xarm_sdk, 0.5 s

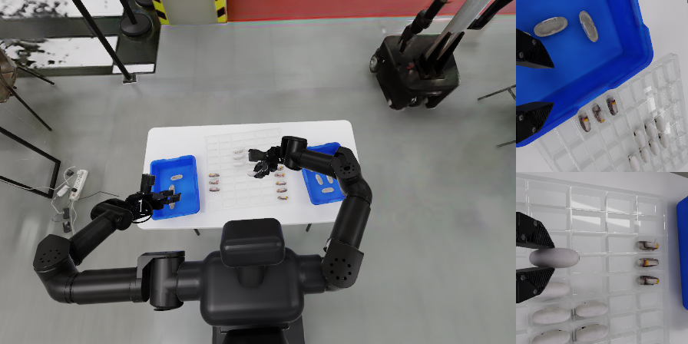R 478 -35 116, -2 45 -89, 100 4 0, 22. L 381 356 139, 44 -42 -79, -41 -88 23, 40. Camera 6 -22 1328, 37 -2 -93, -5 -100 0
right.set_servo_cartesian([478.4, -34.6, 115.6, -180.0, -26.7, 92.5])
right.set_gripper_position(182)
left.set_servo_cartesian([381.1, 356.2, 138.6, 163.5, -34.1, -15.6])
left.set_gripper_position(334)

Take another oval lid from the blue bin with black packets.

right.set_servo_cartesian([487.9, -29.9, 94.8, -179.9, -14.6, 93.2])
right.set_gripper_position(0)
left.set_servo_cartesian([383.6, 396.4, 94.4, 170.4, -25.0, -8.7])
